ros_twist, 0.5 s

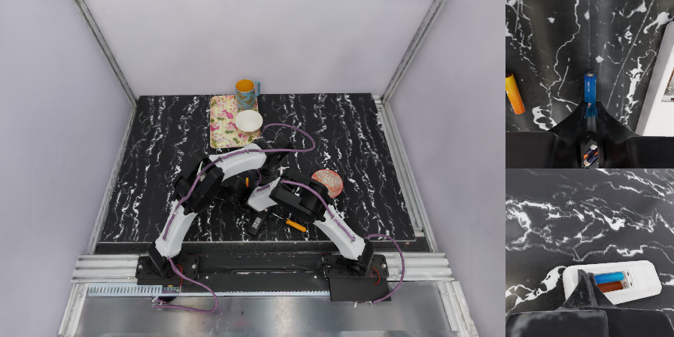R 286 233 40, 33 92 -21, 88 -22 41, 0. L 307 -24 21, 29 -2 -96, 0 -100 2, 9. Camera -176 14 958, 50 1 -86, 0 -100 -1

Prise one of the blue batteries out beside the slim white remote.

right_twist: {linear: {x: 0.000, y: 0.000, z: 0.000}, angular: {x: 0.00, y: 0.00, z: 0.00}}
right_gripper: {position: 0.000}
left_twist: {linear: {x: -0.003, y: 0.000, z: 0.000}, angular: {x: 0.00, y: 0.00, z: 0.00}}
left_gripper: {position: 0.000}
